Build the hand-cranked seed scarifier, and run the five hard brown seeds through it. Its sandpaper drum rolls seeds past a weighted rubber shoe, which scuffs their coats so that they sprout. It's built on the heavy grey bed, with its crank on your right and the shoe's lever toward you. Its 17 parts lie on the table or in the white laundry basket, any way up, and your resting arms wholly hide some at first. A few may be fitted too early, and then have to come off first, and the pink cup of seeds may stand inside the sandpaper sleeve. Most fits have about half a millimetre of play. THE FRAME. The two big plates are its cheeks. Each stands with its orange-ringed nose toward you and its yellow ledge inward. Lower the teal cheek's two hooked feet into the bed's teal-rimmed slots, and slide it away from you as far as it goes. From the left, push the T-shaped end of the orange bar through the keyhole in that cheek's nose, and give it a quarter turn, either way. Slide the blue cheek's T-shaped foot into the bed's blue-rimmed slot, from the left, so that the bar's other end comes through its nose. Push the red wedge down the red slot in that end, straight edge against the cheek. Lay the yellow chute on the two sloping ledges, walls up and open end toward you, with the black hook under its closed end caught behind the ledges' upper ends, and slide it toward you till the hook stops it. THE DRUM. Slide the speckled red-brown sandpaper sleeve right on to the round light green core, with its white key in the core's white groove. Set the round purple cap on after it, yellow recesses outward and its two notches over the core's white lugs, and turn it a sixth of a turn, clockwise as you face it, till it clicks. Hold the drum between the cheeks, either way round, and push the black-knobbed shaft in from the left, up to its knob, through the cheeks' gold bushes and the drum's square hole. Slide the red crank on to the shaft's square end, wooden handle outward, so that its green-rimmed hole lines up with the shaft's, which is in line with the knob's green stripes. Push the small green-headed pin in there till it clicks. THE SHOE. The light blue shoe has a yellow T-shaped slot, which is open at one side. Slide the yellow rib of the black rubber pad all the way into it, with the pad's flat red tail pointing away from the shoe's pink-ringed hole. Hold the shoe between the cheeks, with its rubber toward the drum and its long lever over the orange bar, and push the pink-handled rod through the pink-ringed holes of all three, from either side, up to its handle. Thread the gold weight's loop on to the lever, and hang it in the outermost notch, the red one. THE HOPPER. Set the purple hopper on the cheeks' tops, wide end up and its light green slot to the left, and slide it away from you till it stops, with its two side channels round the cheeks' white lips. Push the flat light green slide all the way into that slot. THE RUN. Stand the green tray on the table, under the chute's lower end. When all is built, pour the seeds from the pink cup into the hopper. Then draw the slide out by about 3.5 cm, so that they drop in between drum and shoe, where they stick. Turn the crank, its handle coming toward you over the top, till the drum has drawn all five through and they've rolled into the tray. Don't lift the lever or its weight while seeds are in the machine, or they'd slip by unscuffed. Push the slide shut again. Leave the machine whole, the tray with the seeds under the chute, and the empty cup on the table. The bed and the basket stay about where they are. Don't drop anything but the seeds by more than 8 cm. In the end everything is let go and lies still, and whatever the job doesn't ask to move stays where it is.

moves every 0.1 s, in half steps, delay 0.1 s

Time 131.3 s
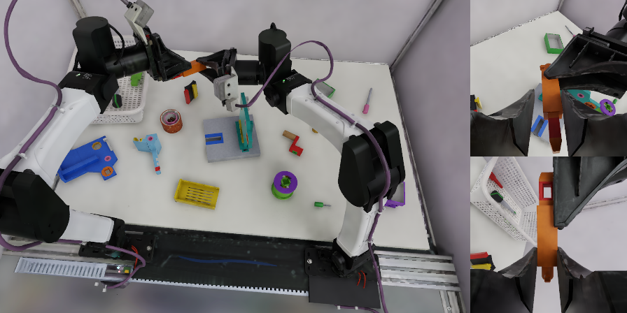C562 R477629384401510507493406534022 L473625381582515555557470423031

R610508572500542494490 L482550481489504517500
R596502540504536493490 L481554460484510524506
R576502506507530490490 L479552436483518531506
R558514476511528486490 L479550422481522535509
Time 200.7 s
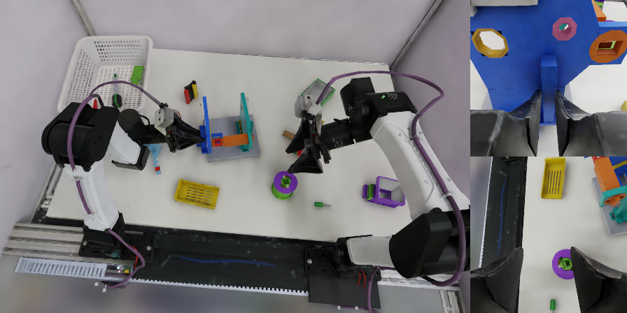C562 R532651331412548493504520598057 L479681362599497511511499401014

L499560487445496504490
L499562487445494504490
L499564487442494504490
L499566487441492505490
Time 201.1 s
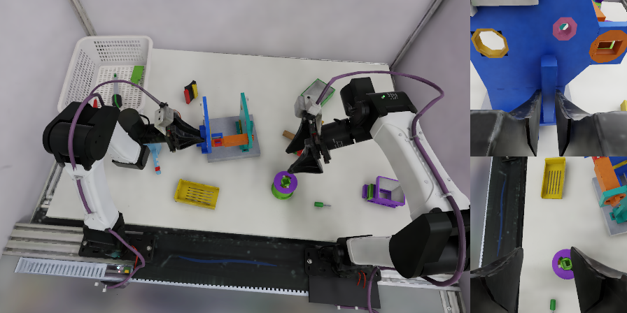C562 R532651331412548493504520598057 L479681362599497510510499401014

L497570486438492505490
L499572484435490505490
L499574484432490505490
L500576483432490505490
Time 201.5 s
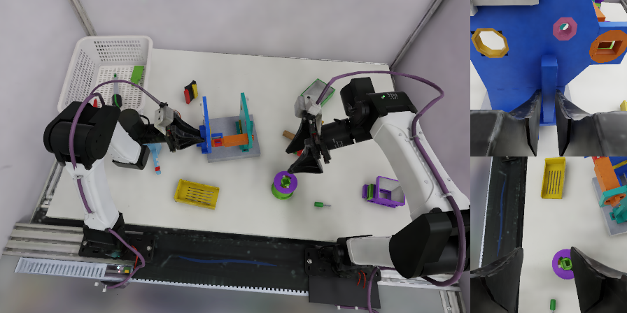C562 R532651331412548493504520598057 L479681362599496510510498401014

L500576483432488505490
L503574483436488506490
L503572483438486508490
L503570483441486508490
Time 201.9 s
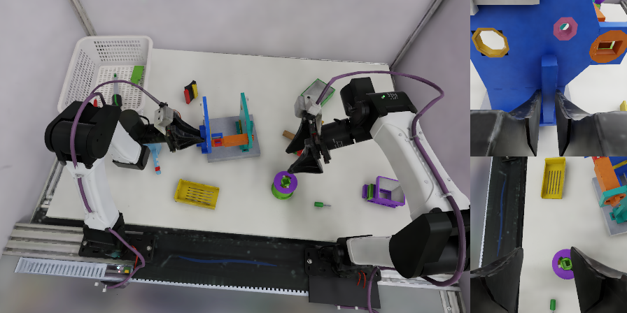C562 R532651331412548493504520598057 L479681362599496510510498401014

L504568484442486507490
L504564484445486507490
L506562486448486507490
L506560486450486507490
L506558486452486508490
L506554489453486507490
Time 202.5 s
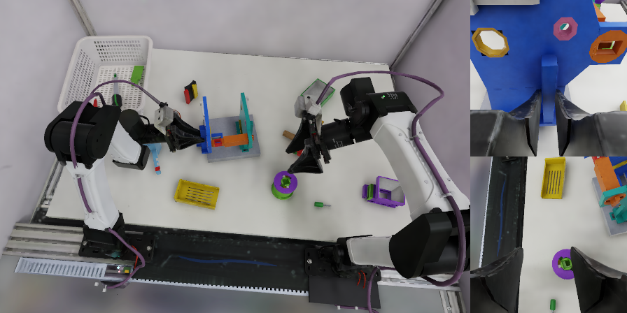C562 R532651331412548493504520598057 L479681362599496510510498401014

L506552489456486507490
L507550490459486507490
L507548490460486505490
L507544490463486505490
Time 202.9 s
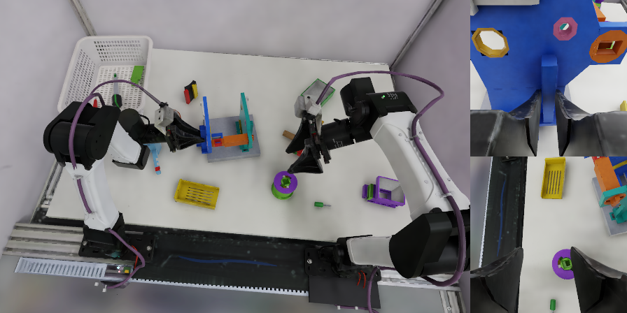C562 R532651331412548493504520598057 L479681362599497510510498401014

L509542492466486505490
L509540492466486505490
L510536493469488505490
L510534493472488505490
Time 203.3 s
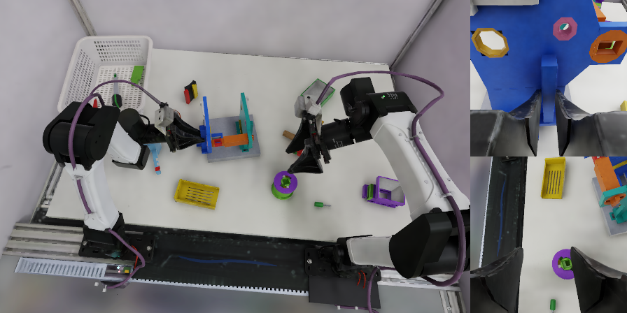C562 R532651331412548493504520598057 L479681362599497510510498401014

L510532493473490504490
L511532494473490504490
L510532496473492504490
L510536496470492504490
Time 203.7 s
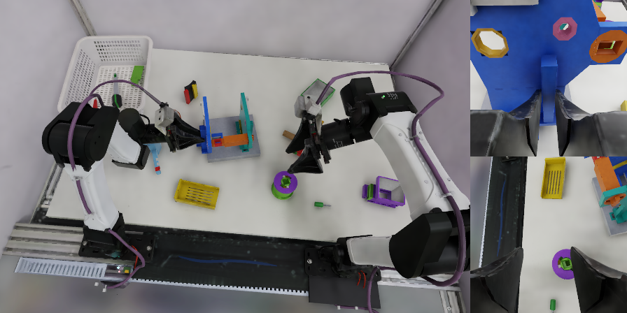C562 R532651331412548493504520598057 L479681362599497510510499401014

L509538494467492504490
L509540494465492504490
L509542494463492505490
L509546494462494504490
L507548493459494504490
L507550493456492504490
L507554493453492504490
L506556492452492505490
L506558492450492504490
L506562492448492504490
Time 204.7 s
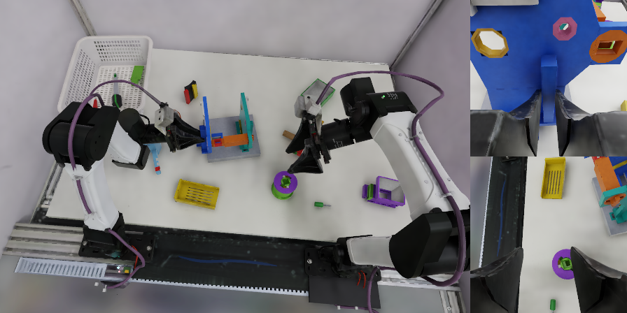C562 R532651331412548493504520598057 L479681362599497510510499401014

L504564490445492504490
L504564490446492505490
L504564490446492505490
L504564490445492507490
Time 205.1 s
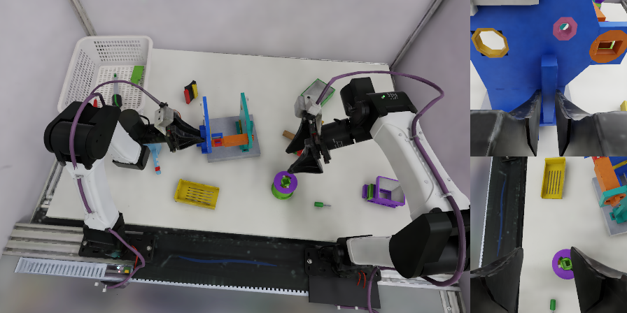C562 R532651331412548493504520598057 L479681362599496510510498401014

L504564490445492507490
L504564490445492507490
L504564490446492505490
L504564490445492507490
L504564490446492505490
L504564490446492505490
L504564490445492507490
L504564490445492507490
L504564490445492507490
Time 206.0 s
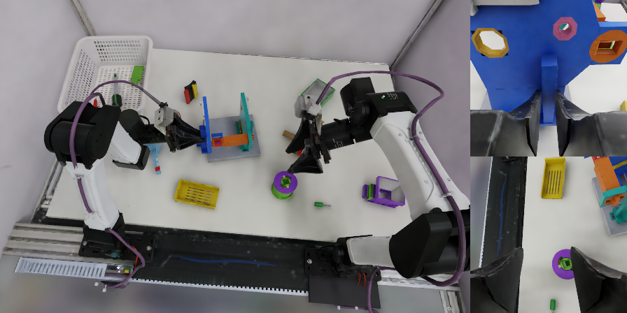C562 R532651331412548493504520598057 L479681362599496510510499401014

L504564490445492507490
L500500500500500500490
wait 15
L499504501
L496504501494498500490
L497508500492498500490
L497510500489498500490
L497512500486498500490
L497514500483498500490
L497518500482498501490
L496520499479496501490
L496522499476496501490
L497526497473496501490
L497528497470496501490
L497532497467496501490
L496534496465496501490
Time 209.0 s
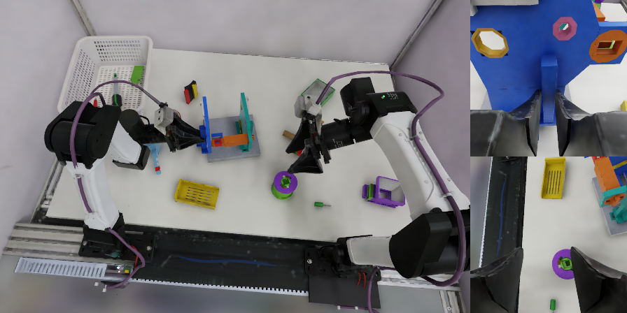C562 R532651331412548493504520598057 L479681362599496510510499401014

L496536496463496502490
L496538496460496502490
L496542496458496502490
L496544493458496502490
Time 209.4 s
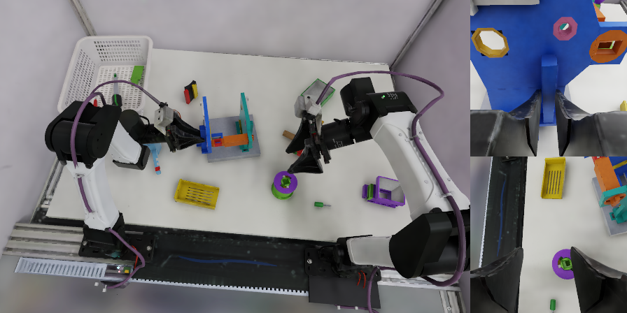C562 R532651331412548493504520598057 L479681362599496510510498400015

L496544493455494502490
L497542494459496504490
L497540494462496504490
L497538494465496504490
L500534494467498504490
L500532494470498504490
L501530496473498504490
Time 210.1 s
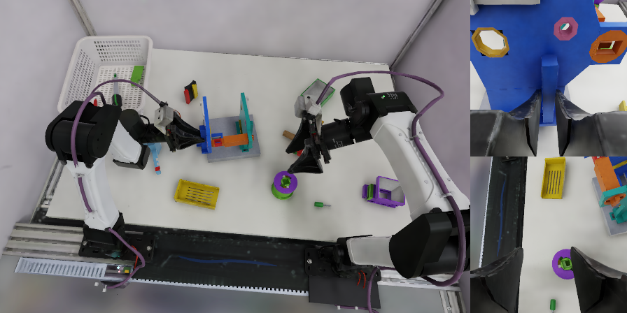C562 R532651331412548493504520598057 L479681362600496509509497400015

L501532496470498504490
L500536494467498504490
L500538494465498504490
L500540494463498502490
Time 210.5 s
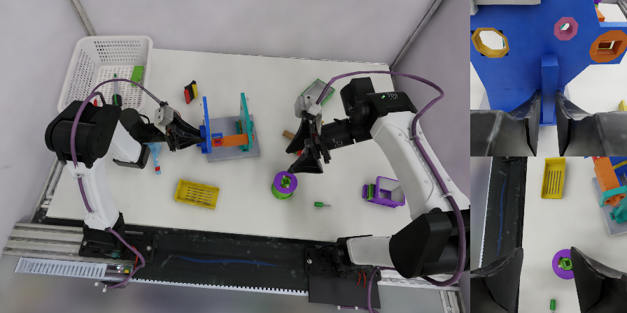C562 R532651331412548493504520598057 L479681362600496508508497400015

L500542494460498502490
L499546493458498502490
L499548493456496504490
L499550493453496504490
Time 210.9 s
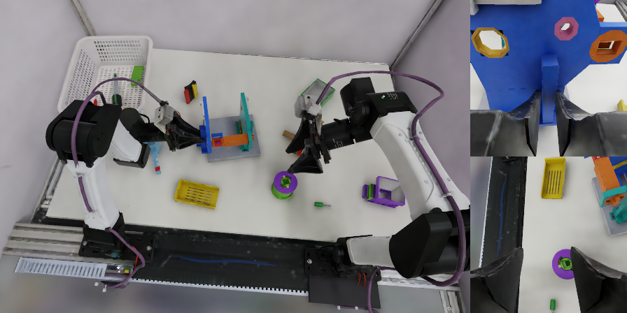C562 R532651331412548493504520598057 L479681362600496507507496400015

L497554491450496504490
L497556491448496504490
L497558491448494504490
L497560491445494504490
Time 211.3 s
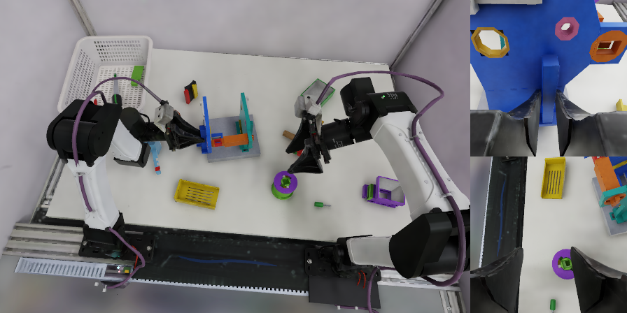C562 R532651331412548493504520598057 L479681362600496506505495400016

L496564490443492505490
L497566489441492505490
L497568489441490505490
L497570489438490505490
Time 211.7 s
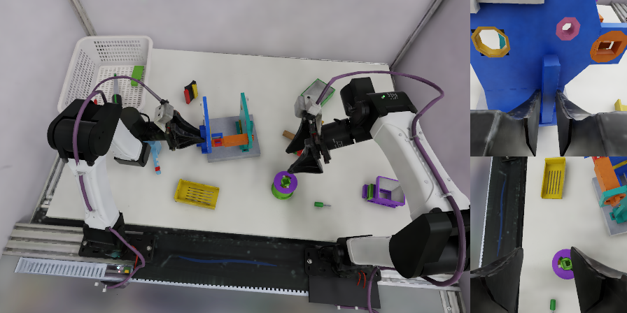C562 R532651331412548493504520598057 L479681362600496505505494400016

L496574487435490505490
L496576487433490504490
L496576487432490505490
L496574487435490505490
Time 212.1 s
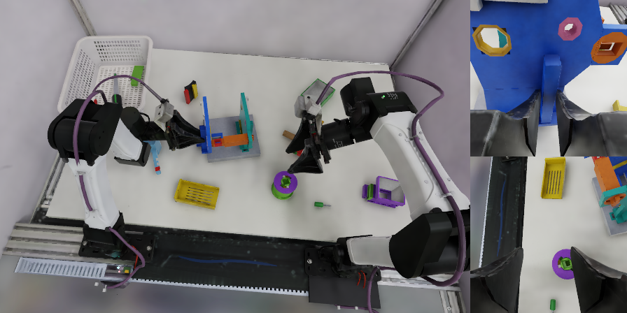C562 R532651331412548493504520598057 L479681362600496505504490401017

L496576487435488505490
L494580486435488505490
L496582484432486505490
L496584484432486505490
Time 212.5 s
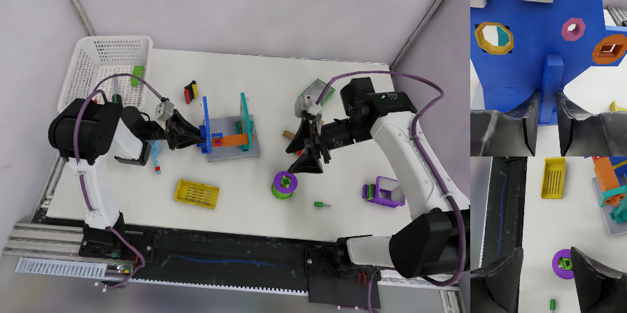C562 R532651331412548493504520598057 L479681362600496504504487401018

L497584483433486506490
L497586483435484505490
L499584482439484507490
L500582480445482507490
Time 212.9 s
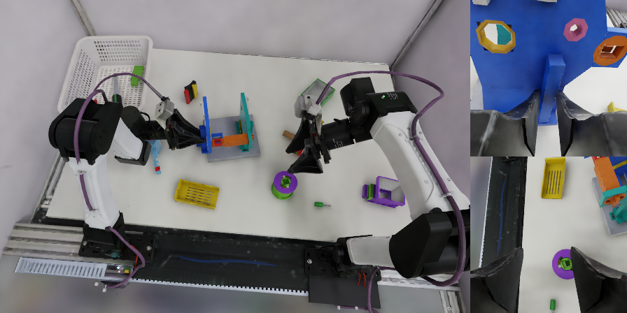C562 R532651331412548493504520598057 L479681362600496505504484401018

L502578482448482507490
L502576482450482507490
L502574482453482507490
L503570483456482507490
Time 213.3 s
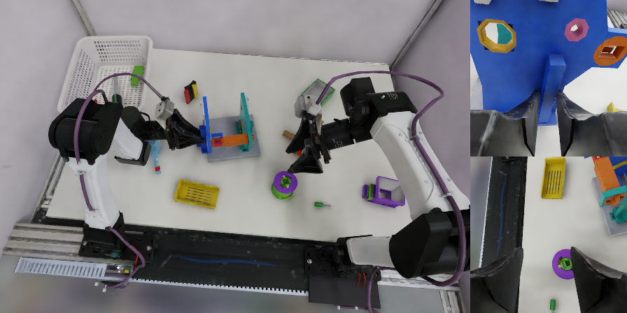C562 R532651331412548493504520598057 L479681362600496506505484401018

L503568483459482507490
L503566483462484507490
L503568483462484507490
L504566484465486507490
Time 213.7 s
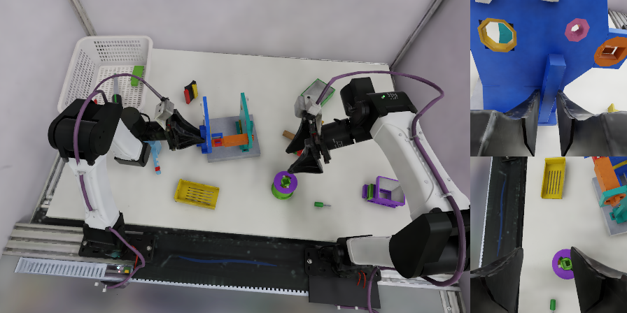C562 R532651331412548493504520598057 L479681362600496507506484402018

L504564484467486507490
L504562484470486507490
L506558486470486507490
L506556486473488507490
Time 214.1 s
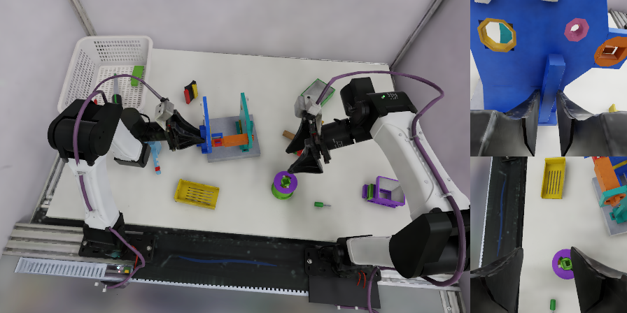C562 R532651331412548493504520598057 L479681362600496508508485401018

L506554486473488507490
L507550487476488507490
L507548487477490505490
L509546489477490505490
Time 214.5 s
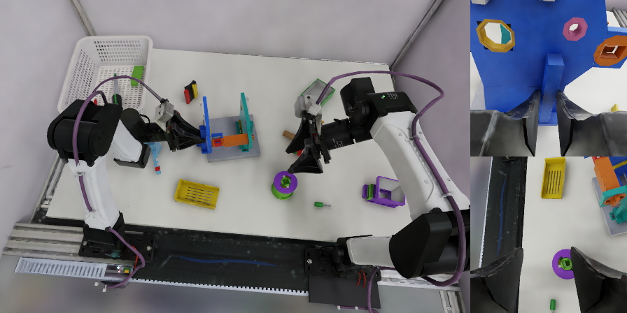C562 R532651331412548493504520598057 L479681362599496509509487401017

L509542489477490505490
L507540490480490505490
L509538492483490506490
L509536492483492506490
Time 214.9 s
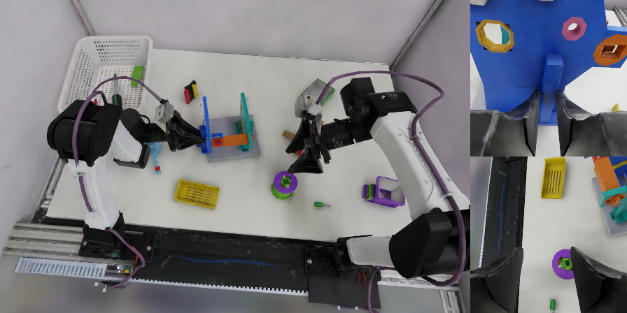C562 R532651331412548493504520598057 L479682362599496509509489401017

L509536492483492506490
L509536492482492504490
L509536492482492504490
L509536492482490504490
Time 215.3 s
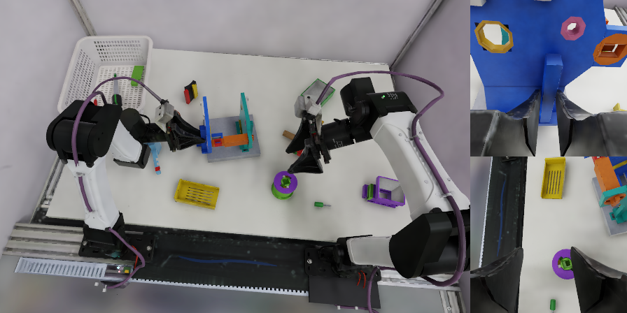C562 R532651331412548493504520598057 L479682362599496509509489401017

L509536492482490504490
L509536492482490504490
L509534492482490504490
L509534492480492505490
L509534492480490505490
L509536492479490504490
L509536492479490504490
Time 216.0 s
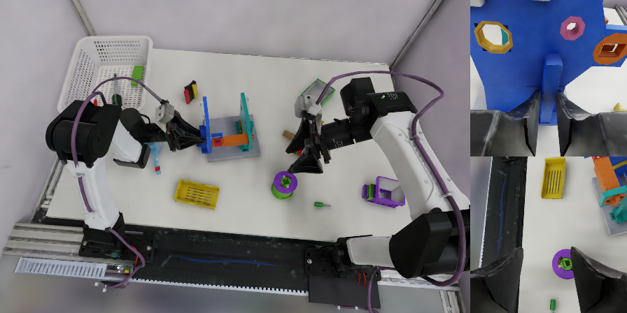C562 R532651331412548493504520598057 L479682362600496509509490401016

L509536492479492504490
L509536492479490504490
L509532492482492504490
L509530492483492503490
L510528493486494503490
L510524493489494503490
L511522494491494503490
L511520494493494504490
L510520496491496503490
L510522496491498503490
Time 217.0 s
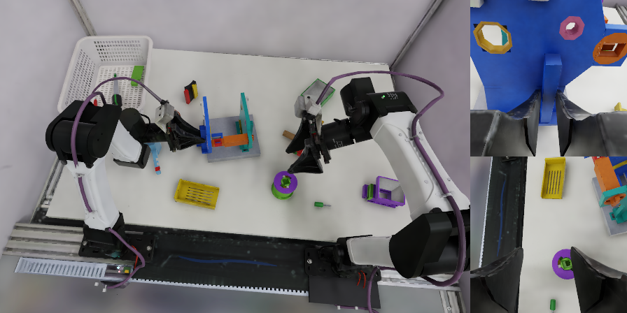C562 R532651331412548493504520598057 L479682362600497509509491401016

L510524496489498503490
L509526497486498503490
L509528497483498503490
L507532496480498503490
L507534496477500503490
L507536496476500504490
L507540496473498504490
